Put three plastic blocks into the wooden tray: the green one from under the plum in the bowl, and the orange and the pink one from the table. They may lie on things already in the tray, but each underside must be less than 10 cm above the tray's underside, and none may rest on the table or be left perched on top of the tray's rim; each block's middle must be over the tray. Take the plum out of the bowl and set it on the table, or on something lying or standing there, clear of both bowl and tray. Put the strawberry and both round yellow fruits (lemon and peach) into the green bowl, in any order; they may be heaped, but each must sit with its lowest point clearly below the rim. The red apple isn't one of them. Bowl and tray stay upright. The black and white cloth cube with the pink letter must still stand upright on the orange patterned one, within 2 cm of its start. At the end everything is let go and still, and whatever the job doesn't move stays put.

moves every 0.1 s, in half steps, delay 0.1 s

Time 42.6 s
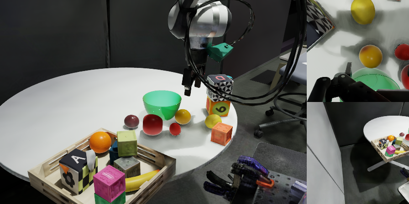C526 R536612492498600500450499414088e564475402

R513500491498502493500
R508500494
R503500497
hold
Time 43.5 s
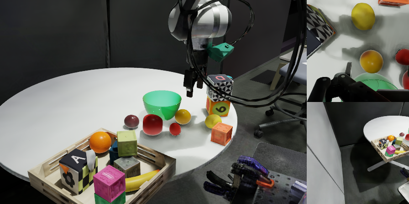C526 R536614493499600506449505414088e562476402

R452580513540502514500
R456590514533504514500
R464590516526504512500
R476586524516504509500
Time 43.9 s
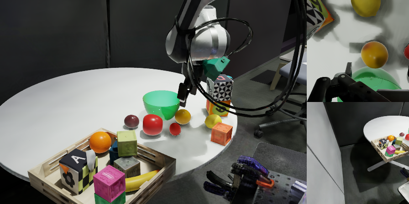C526 R530624493495598520449515415088e560480404

R483582530510504507500
R488572532507504506500
R492564535505504506500
R492558535505504506500
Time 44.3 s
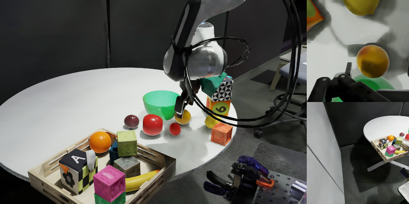C526 R530634493494597523449517416088e557486409

R490554533505504506500
R489542530505504506500
R490530526505504506500
R491520524505504506500
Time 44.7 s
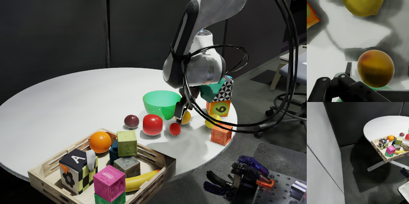C526 R529638494495597524449518416088e556490412

R491516522505504506500
R492514520505504506500
R492514519503504505500
R493514515
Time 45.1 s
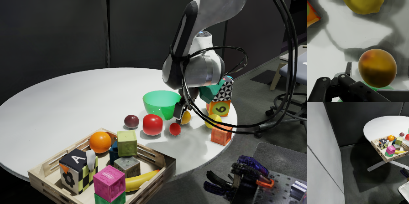C526 R529639496494597525447518417088e556491413

R497512511
R500506508
R501502504
hold
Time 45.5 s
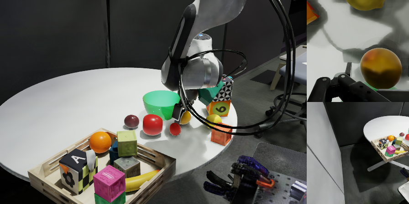C526 R528641497493597525446517418088e556493414

R501496498
R499496496
R499496496
R501496496
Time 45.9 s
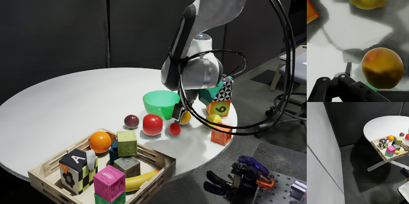C526 R528640497493597525447518417088e556493414

R501496496
R501496496
R501496496
R501496496
R501496496500500500460
R501496496500500500460
R501496496500500500460
R501496496500500500460
